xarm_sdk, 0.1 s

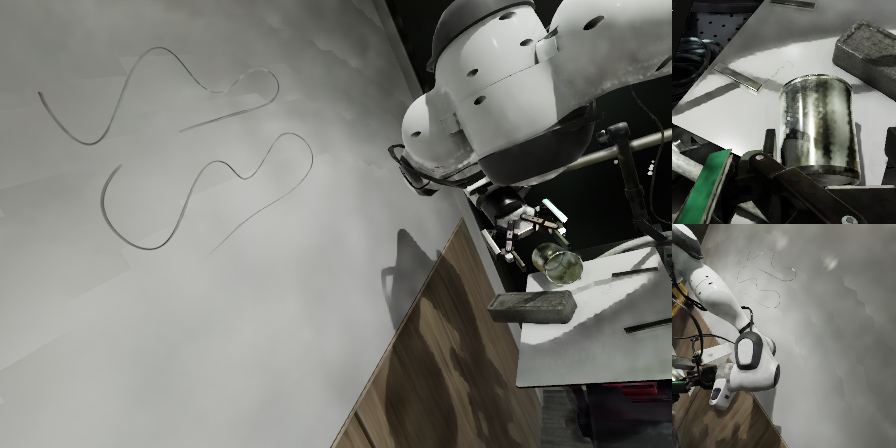R 357 -82 90, -39 68 -62, 89 45 -7, 80. Camera 239 607 434, 58 -79 -18, -77 -47 -44
arm.set_servo_cartesian([356.5, -82.5, 90.5, -173.8, -51.1, 112.1])
arm.set_gripper_position(773)

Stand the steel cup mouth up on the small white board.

arm.set_servo_cartesian([347.3, -76.6, 88.7, -176.3, -37.7, 112.7])
